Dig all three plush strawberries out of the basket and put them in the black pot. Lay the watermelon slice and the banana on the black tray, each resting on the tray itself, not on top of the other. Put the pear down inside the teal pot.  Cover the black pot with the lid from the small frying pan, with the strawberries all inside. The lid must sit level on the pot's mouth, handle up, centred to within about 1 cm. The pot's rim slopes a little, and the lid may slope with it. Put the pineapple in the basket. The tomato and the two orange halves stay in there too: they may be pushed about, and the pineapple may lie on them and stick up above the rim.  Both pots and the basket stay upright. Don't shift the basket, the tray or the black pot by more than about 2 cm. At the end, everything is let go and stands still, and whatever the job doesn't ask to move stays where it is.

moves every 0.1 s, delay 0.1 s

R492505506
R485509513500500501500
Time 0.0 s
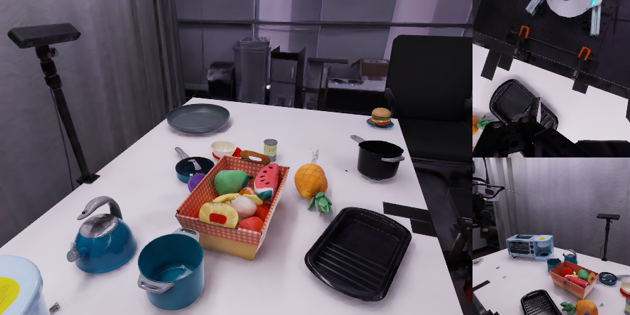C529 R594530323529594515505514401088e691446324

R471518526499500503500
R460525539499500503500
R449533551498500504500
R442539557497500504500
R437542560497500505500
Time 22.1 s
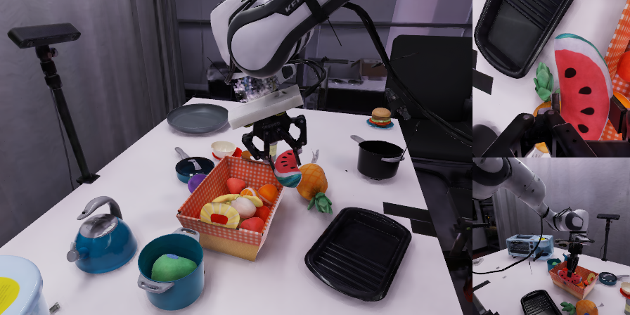C529 R530592398536593491407537504052e596472349

R571491470500484516490
R582493465500480519490
R587503461500479521490
R587512458500478521490
R571527465501480520490
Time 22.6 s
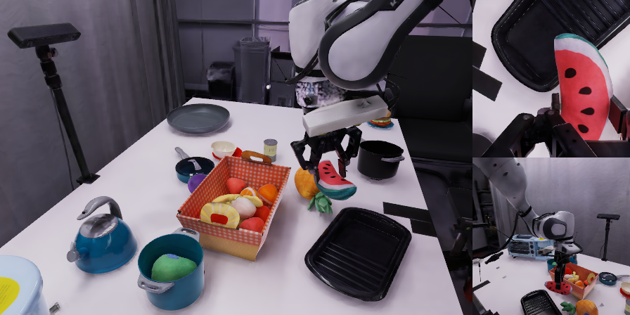C529 R553596390520598495403519484052e614454345

R553539473502482518490
R529544485502486514490
R511547495502490511490
R499541503502494507490
R492537507502497504490
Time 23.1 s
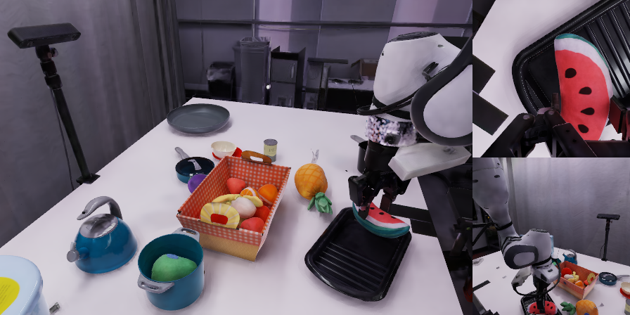C529 R572611379503600498406502465052e621450345

R490526509502499503490
R487517509
R487508508
R488503506
R488500506500501503526
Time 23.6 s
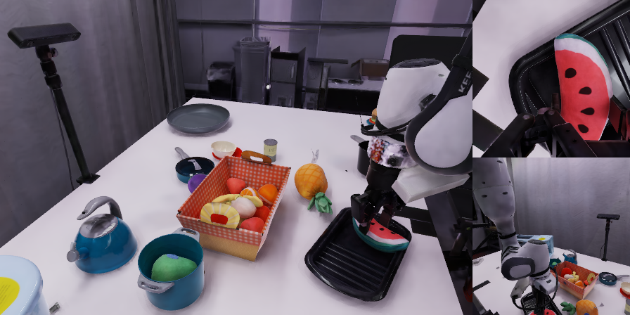C529 R574619379502600499407502463052e613455349

R488500506500501502526
R488500506501501502526
R488500506501501502520
R488500506501501502512
R488500506
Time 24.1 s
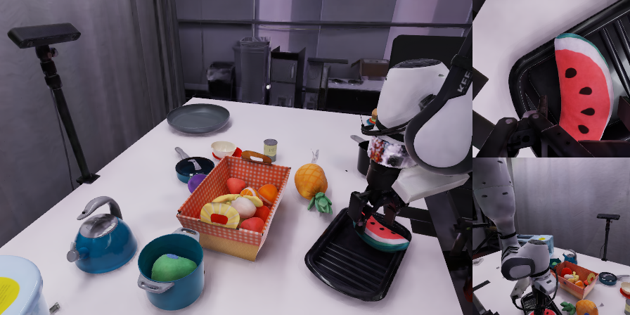C529 R574619379502600499407502463076e613455349

R489500505
R492501504
R496501502
R499501501
hold
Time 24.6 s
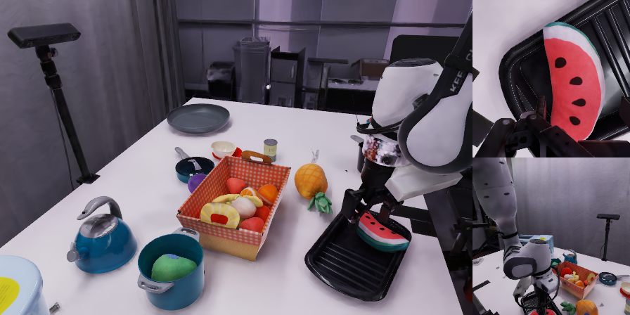C529 R571619381501600500407500463078e613456349

hold
hold
hold
hold
hold
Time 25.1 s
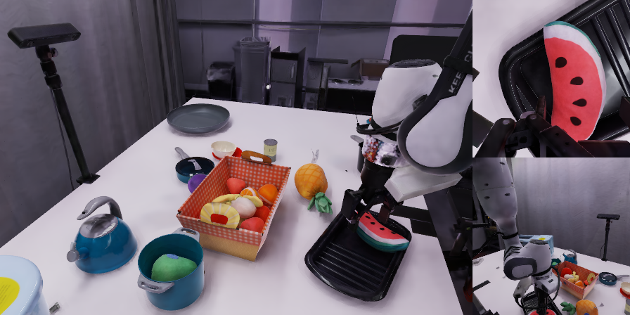C529 R571619381500600500407500464078e613455349

hold
R503489498
R506479496
R502460497499497501500
R499444497498495500500
R482432499497490501500
R466427501496488502500
R446438504495485502500
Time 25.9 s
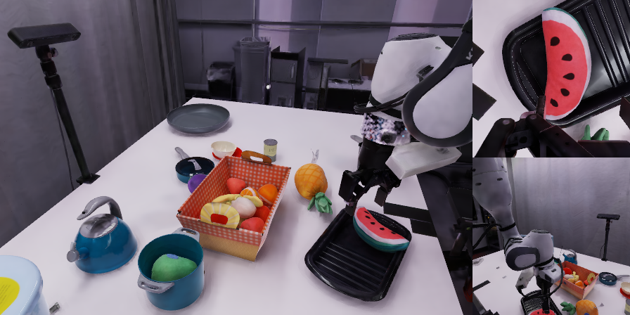C529 R567607383498600499409498458078e620450346

R432453510496482502500
R424473515496480501500
R419490517496479501500
R418504517496479500500
R418512519496480500500
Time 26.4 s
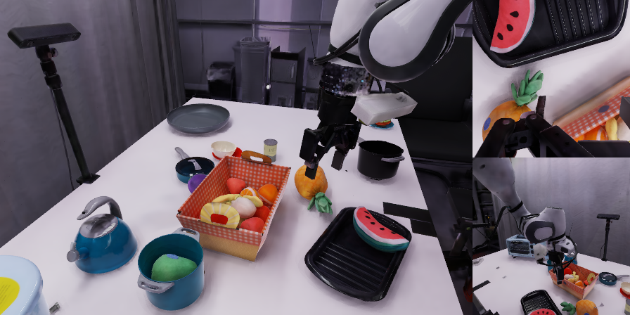C529 R541589387492600495422490439078e624449346

R425515518497483500500
R430515517497486500500
R442513514497489500500
R451511511497491499500
R464510508497494499500
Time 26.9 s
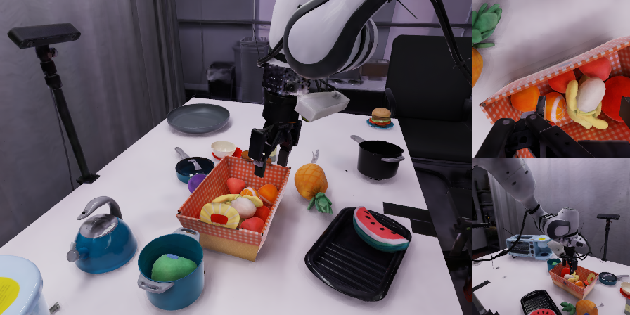C529 R516592392490599491435487425078e608459351

R474510505498497498500
R485507503498498498500
R492505501498499498500
R496502499
hold
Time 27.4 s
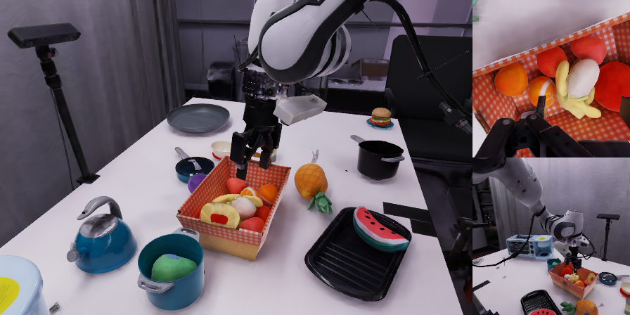C529 R508595394490599490438486423078e603465353

hold
hold
hold
hold
hold
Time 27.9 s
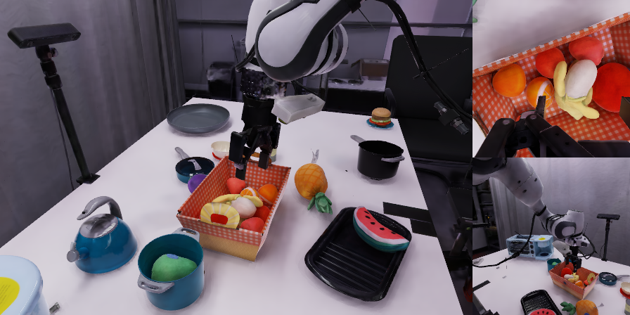C529 R508594394491599488438485423078e602466353

hold
hold
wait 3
R498510500
R495521499
R493533496
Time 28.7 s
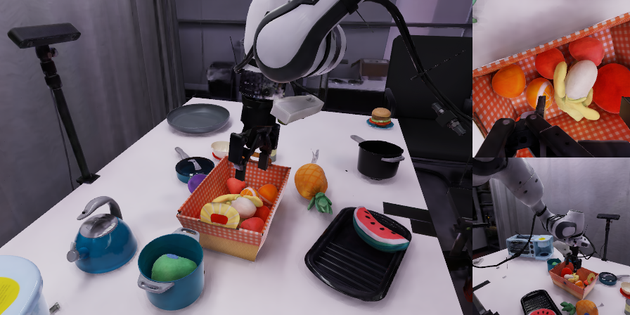C529 R508596394492599488438485423078e601467354

R491542495
R490545494
R489545495
R490536497
R490526499
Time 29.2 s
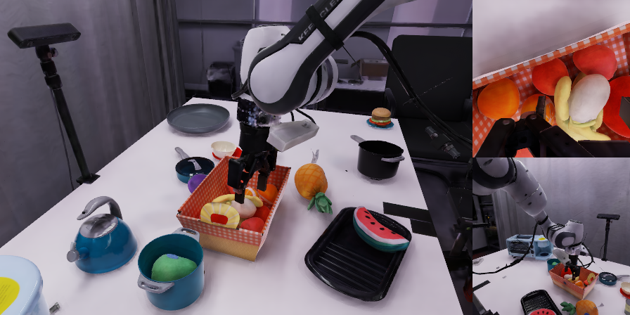C529 R508610391494599487437486423078e596474355

R493514500502500502500
R496505499502500502500
R497501499502500503500
R496499499502500503500
R497499499
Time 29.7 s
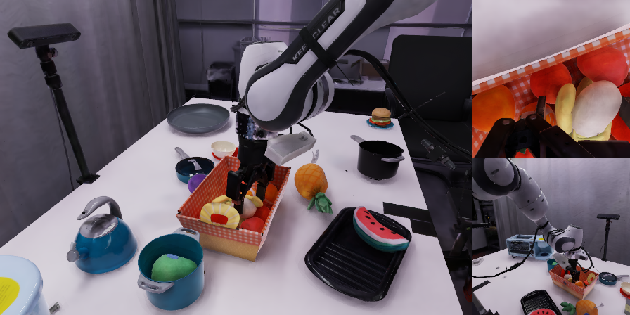C529 R507615391494599487438486423078e594478356

R498500499
R498500499501500502460
R498500499501500502460
R499500498501500502460
R501500498501500501460
